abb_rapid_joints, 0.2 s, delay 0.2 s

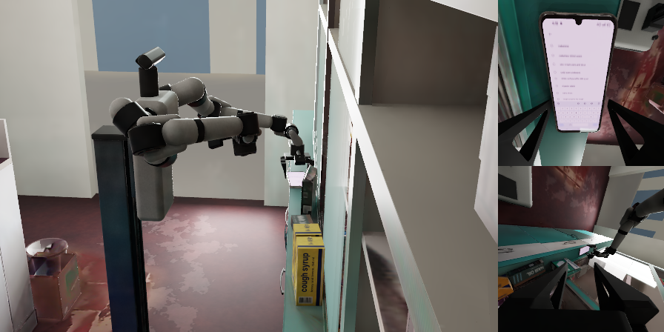R joints 38 119 77 -130 12 -62 -22, 290 -54 1194, -11 77 -63, -20 60 77, 44. L joints -17 58 -9 -84 -24 0 -82, 464 445 913, 0 -9 -100, -99 -12 1, 89. Camera 456 -1762 1758, -8 94 -34, 100 9 0
T_ROB_R: MoveAbsJ [38.1,119.2,76.6,-130.0,12.0,-62.1,-22.4], vmax, fine, tool0;
T_ROB_R: g_MoveTo 44.2;
T_ROB_L: MoveAbsJ [-16.6,58.4,-8.7,-83.5,-24.4,0.4,-81.6], vmax, fine, tool0;
T_ROB_L: g_MoveTo 88.7;

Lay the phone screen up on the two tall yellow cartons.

T_ROB_R: g_MoveTo 44.6;
T_ROB_L: MoveAbsJ [-16.6,58.2,-8.7,-83.5,-24.4,0.1,-81.6], vmax, fine, tool0;
